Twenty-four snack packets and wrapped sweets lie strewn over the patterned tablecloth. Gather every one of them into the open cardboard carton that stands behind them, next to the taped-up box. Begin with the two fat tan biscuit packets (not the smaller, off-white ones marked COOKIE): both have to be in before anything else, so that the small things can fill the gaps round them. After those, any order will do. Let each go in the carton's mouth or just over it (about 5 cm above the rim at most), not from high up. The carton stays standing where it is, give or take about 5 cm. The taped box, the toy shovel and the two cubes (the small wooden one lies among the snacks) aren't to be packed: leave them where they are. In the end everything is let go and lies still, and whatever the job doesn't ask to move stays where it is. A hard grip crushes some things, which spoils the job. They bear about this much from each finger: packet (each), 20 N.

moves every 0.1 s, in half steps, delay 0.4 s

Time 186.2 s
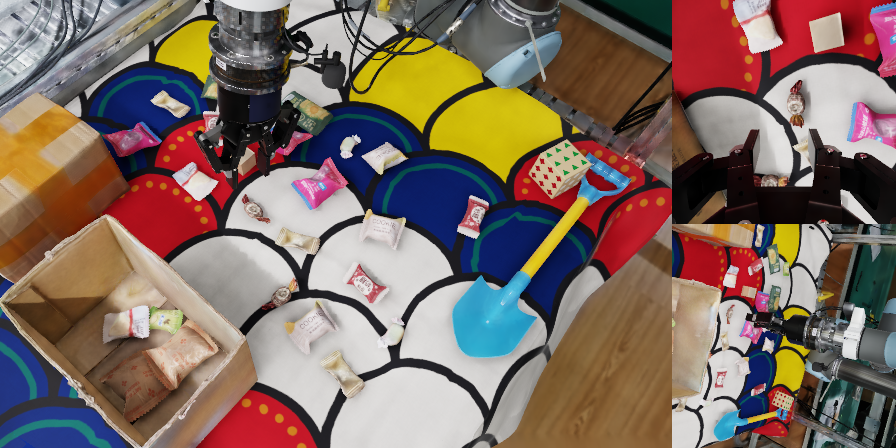C560 R476664360491598483420482443045

hold
hold
hold
R500518500506500495500
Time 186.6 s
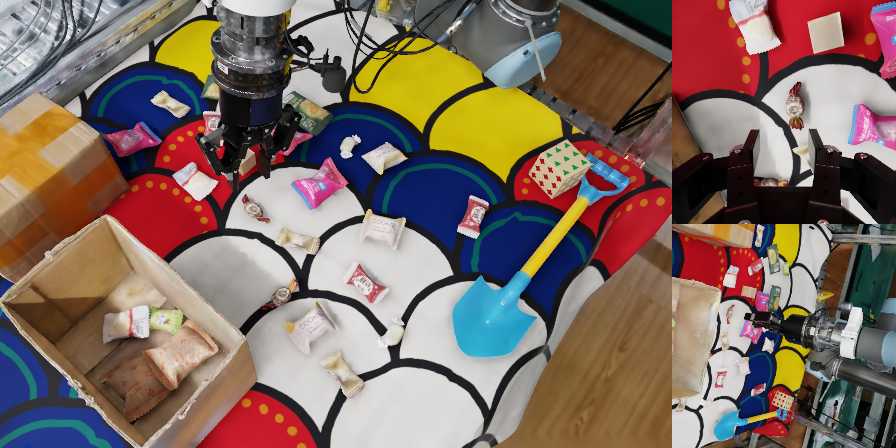C560 R476665360490598482420482443045

R501536502512500493500
R501562502519500489500
R501582502527500485500
R501592502528500484500
R501598502528500484500
R501588502522500489500
R501576502514500492500
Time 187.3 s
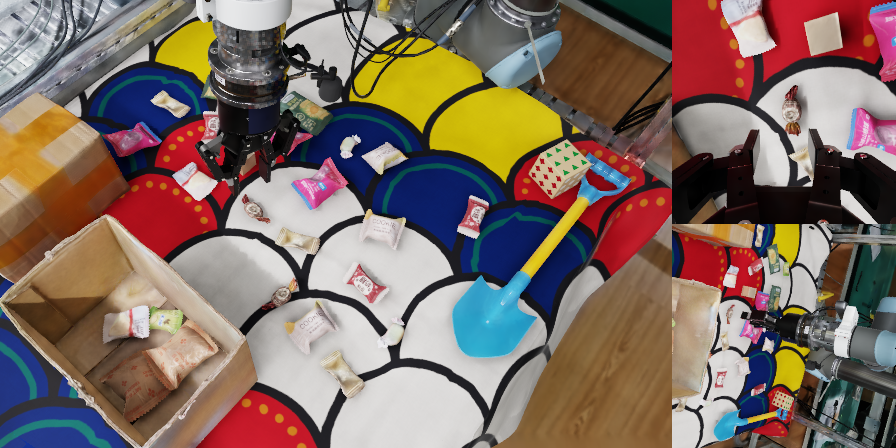C560 R476671360494599488419488443045

R500556500508500497500
R499538498
R500526500503500500478
R500514500502500499478
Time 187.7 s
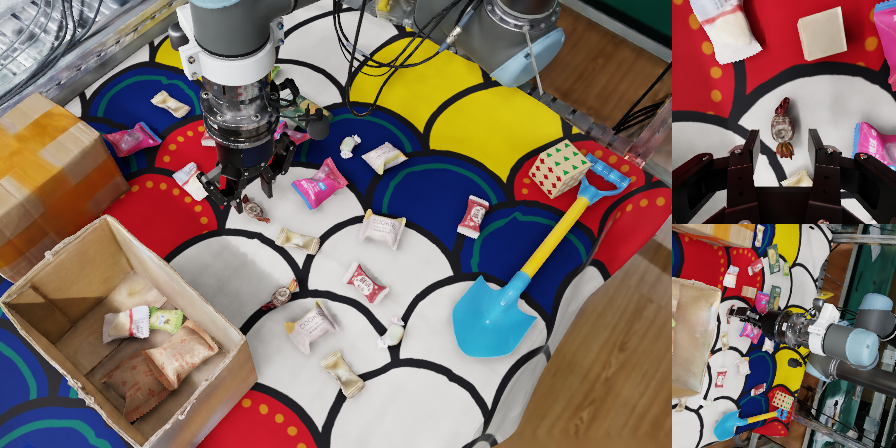C560 R476682361500600498418499442045

R501508502502500499472
R501504502500500500472
R500502500500500500484
R500502500500498500495
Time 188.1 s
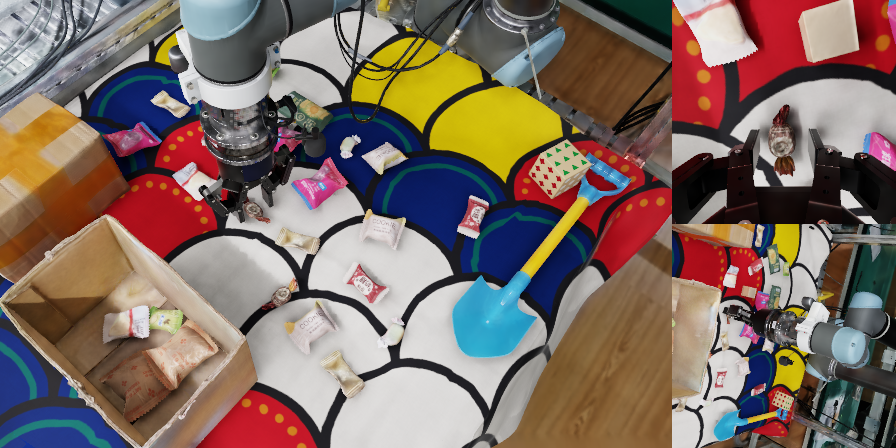C560 R476686361500600500418500442045

R500488500
R500476500
R499444498497500502500
R496416495492500506500
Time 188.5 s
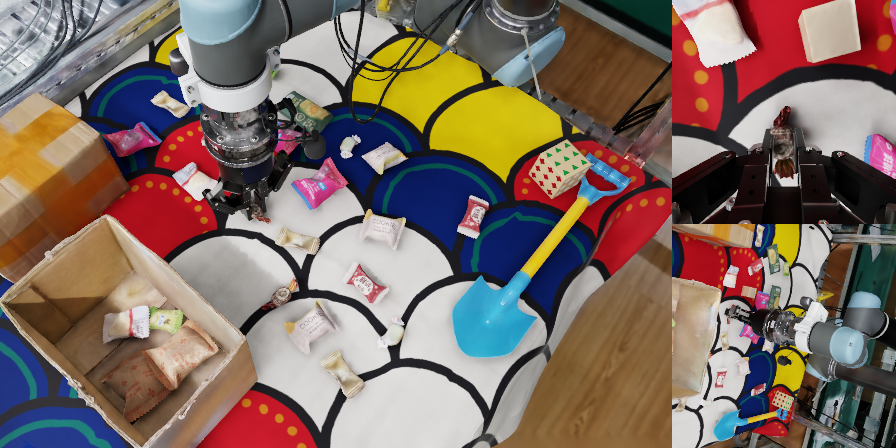C560 R476687361500600500418500442019

R495388494485500511500
R494368492479500515500
R494374492479500515500
R495384494481500514500
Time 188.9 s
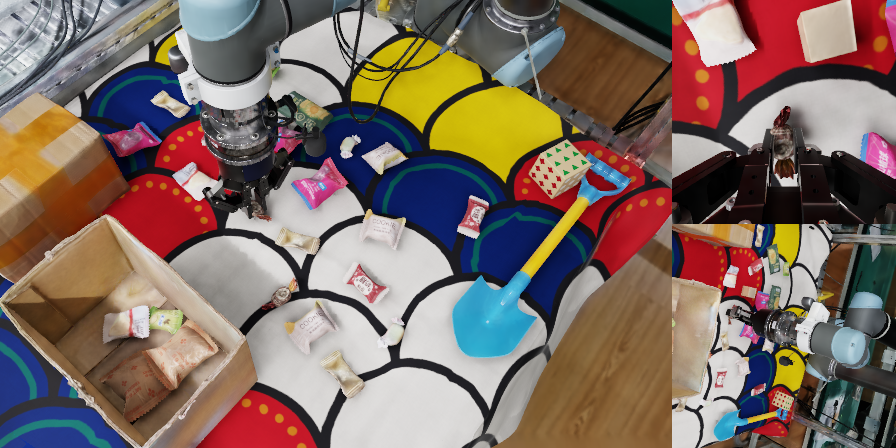C560 R476683361500600500419500442019

R496416495487500509500
R498444497492500506500
R499466498495500504500
R499480498
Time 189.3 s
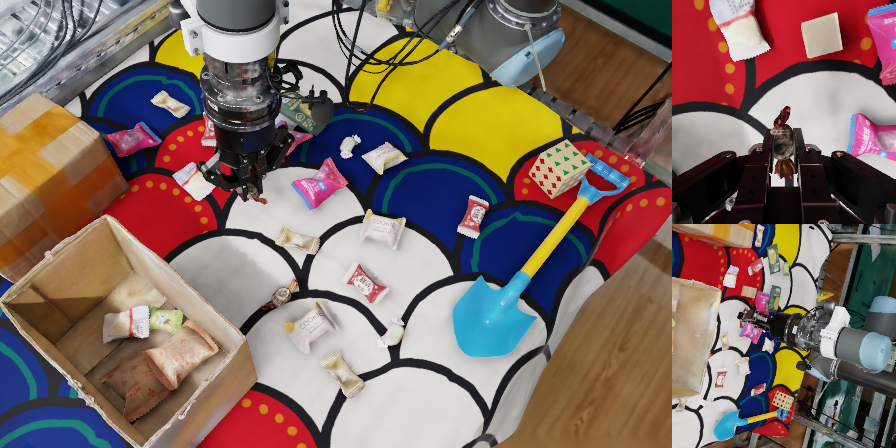C560 R476669360494600492419491442019

R499488498
R499492498
hold
hold
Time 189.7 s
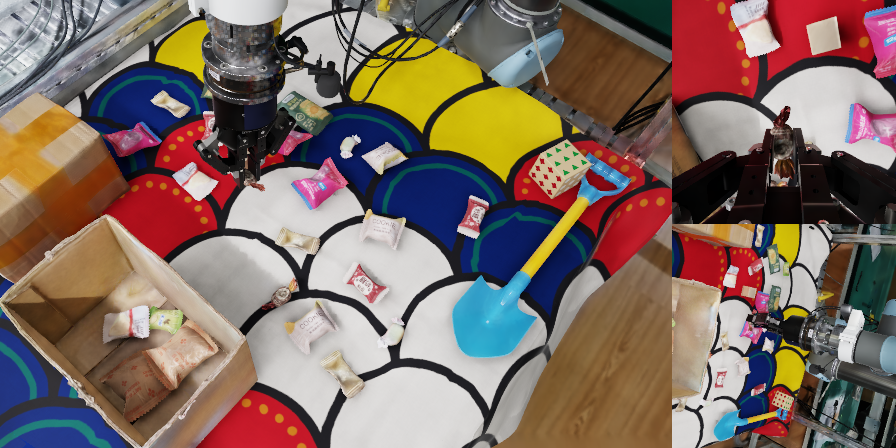C560 R476663360492599489419487443019

hold
hold
hold
hold
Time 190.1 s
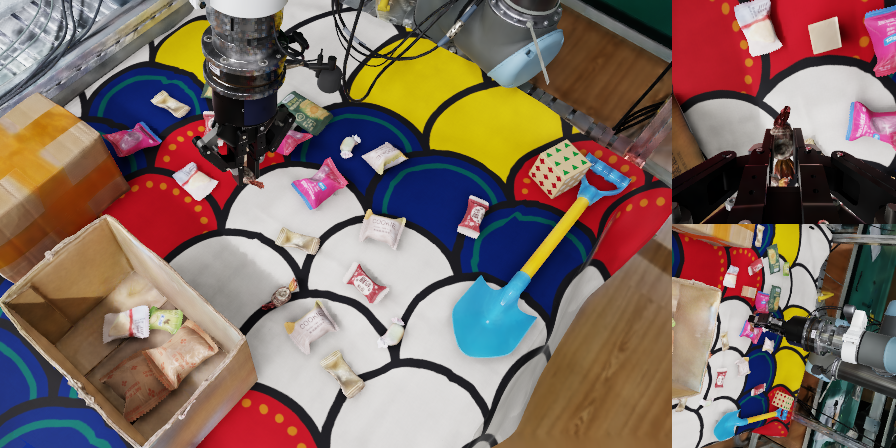C560 R475662359492599488419486443019

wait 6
R498480494
R495458489
R485422473
R479394461
R460380432
R447374407
R431388379
R420404360
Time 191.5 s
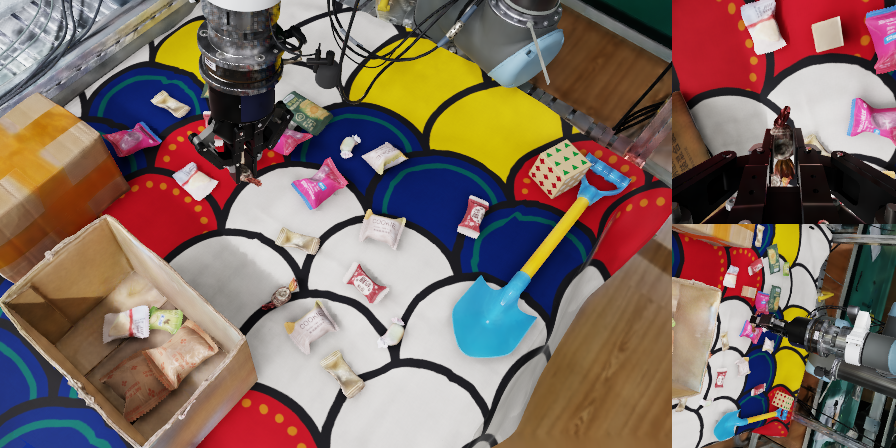C560 R474656357492599488419486443019

R411426345
R407444335
R403470331
R402492329
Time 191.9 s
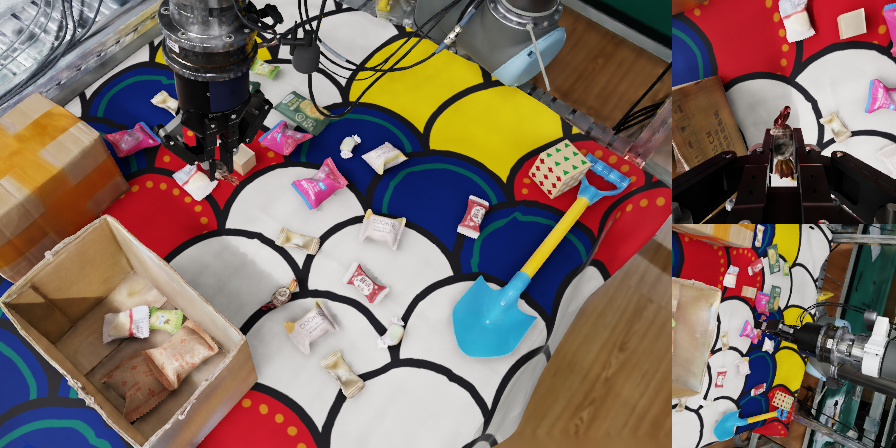C560 R467642346492599488419486443019

R414520349
R426540368
R446548403
R461548430
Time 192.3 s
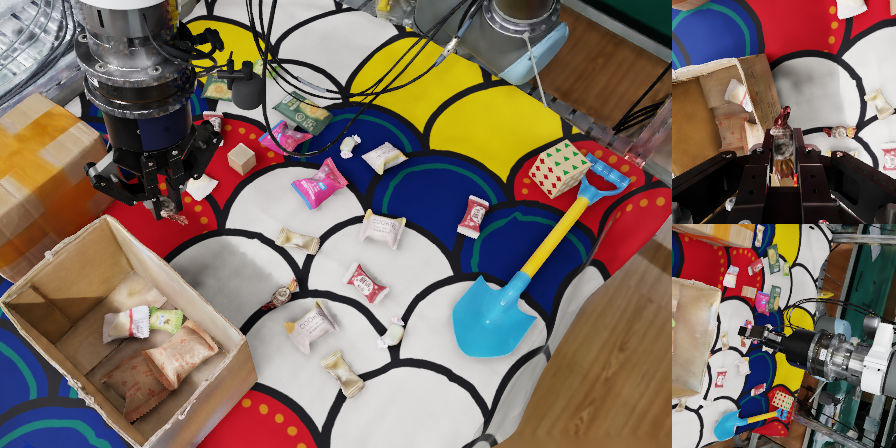C560 R456636326492599488419486443019

R475540456500500500540
R485532473500500500540
R492520486500500500540
R495512494500500500540
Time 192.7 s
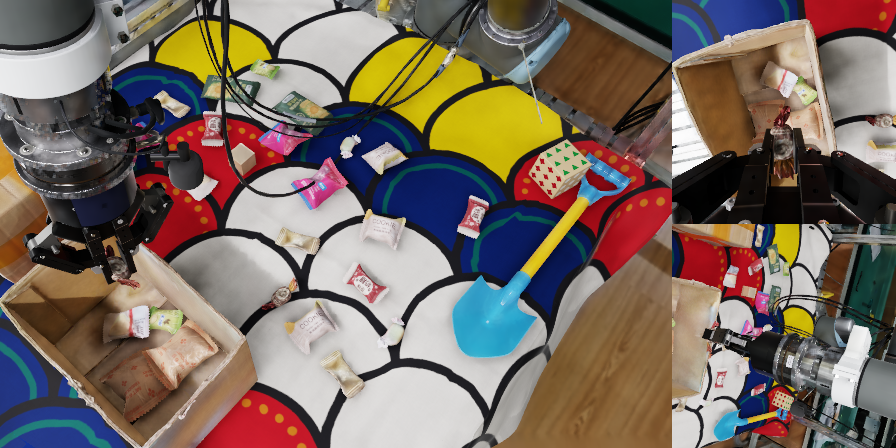C560 R447641311492599488419487443019

R498506497500500500537
R499504498500500500522
R500502500500500500508
R500500500500500500508
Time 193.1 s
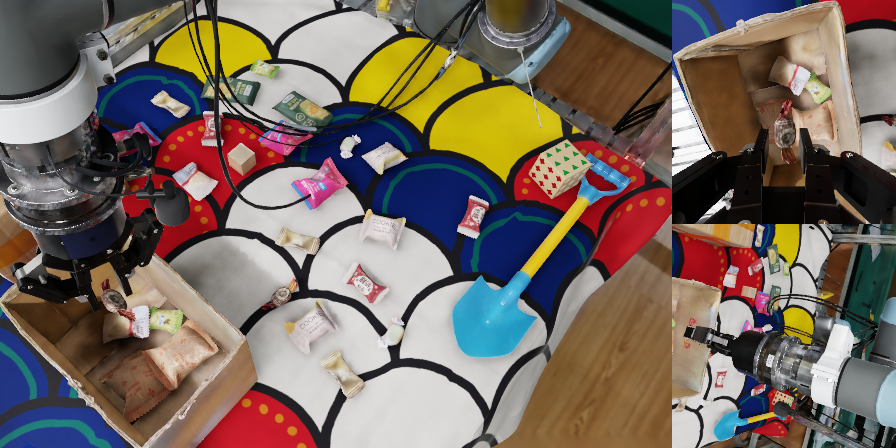C560 R446644308492599488419487443044

hold
hold
hold
R503482508
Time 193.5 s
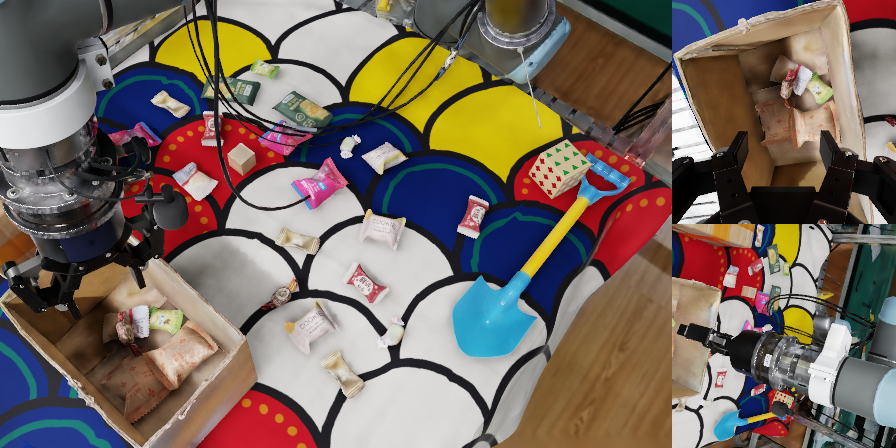C560 R445645308492599488419487443066

R503464515500498500500
R505436541500494500500
R506408562500490500500
R511410606500488500500
R514422641502486499500
R519446672502486499500
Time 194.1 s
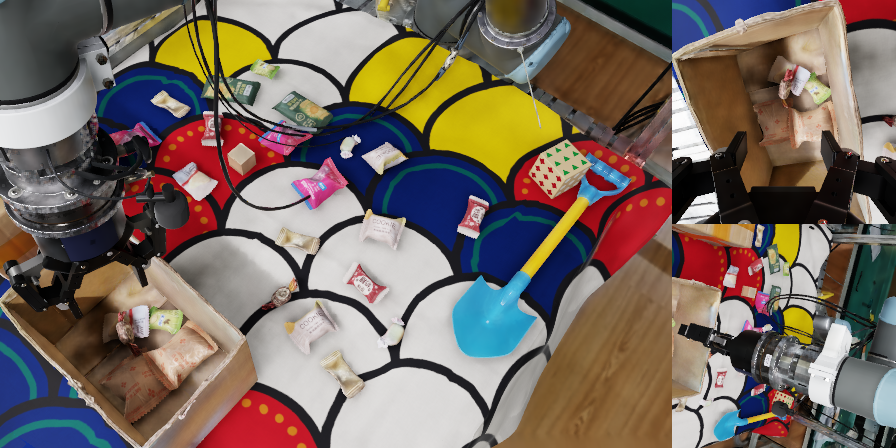C560 R446643309492599489419487442066

R524468691502486499500
R525482703502486499500
R525490707502486499500
R524506705502486499500
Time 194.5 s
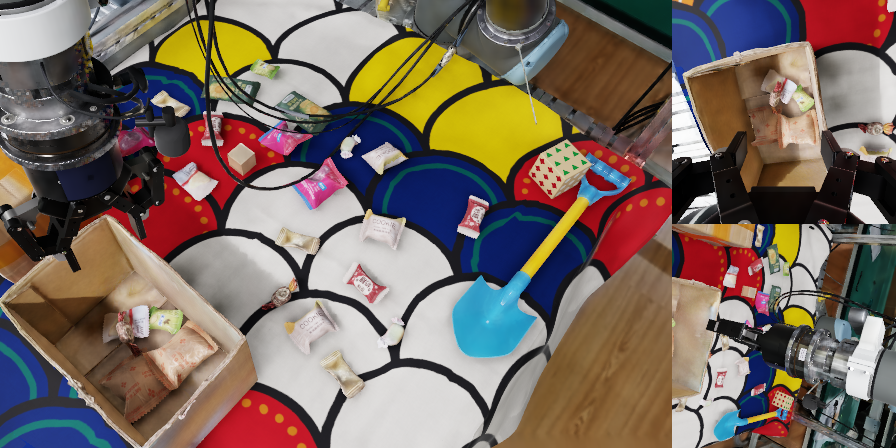C560 R447633322493599489422488438066

R525522703502486499500
R523566677500486497500
R520604652500486497500
R514644607500486497500
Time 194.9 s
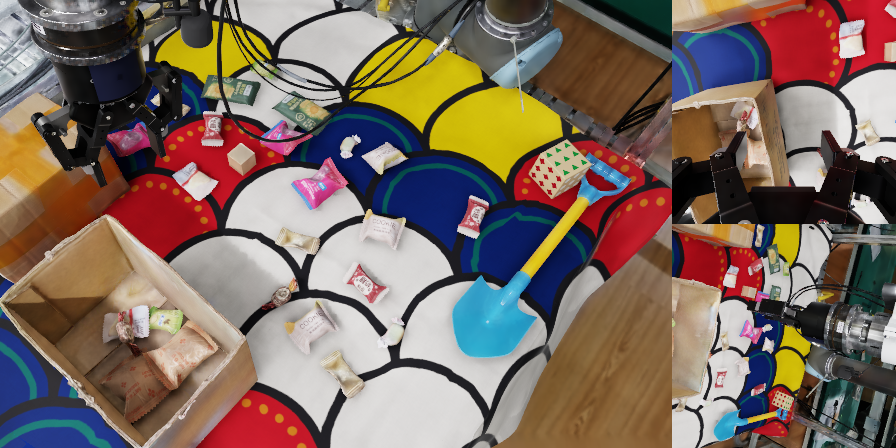C560 R449631347494599490426489433066

R510672572502486499500
R506674542502486499500
R506668525502486499500
R505640516500488500500
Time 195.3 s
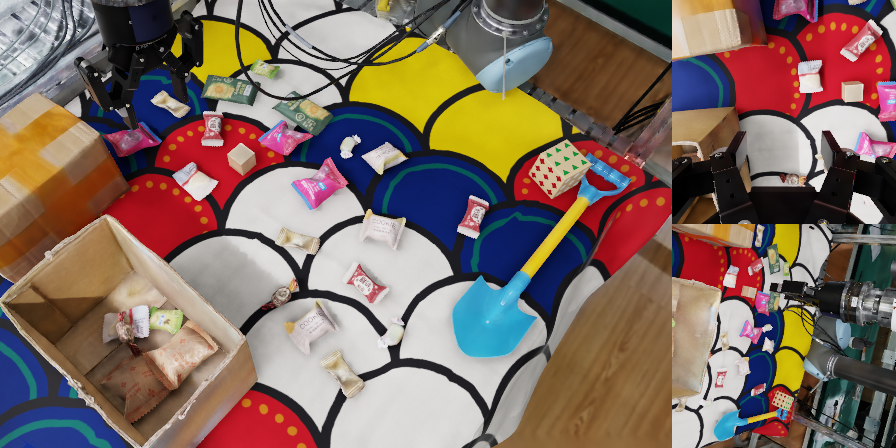C560 R452640367496599490430490429066

R503614510499490498500
R502576506
R501546504
R501524502
